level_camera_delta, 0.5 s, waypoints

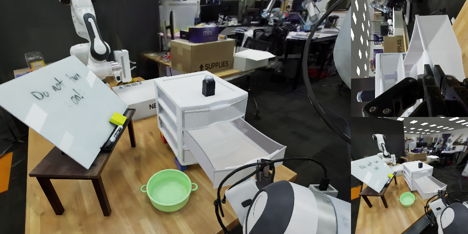R 217 388 399, 31 17 93, -3 99 -17, 11. Camera 594, -2 49 87, 100 4 0

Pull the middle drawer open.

R505498486501500503527
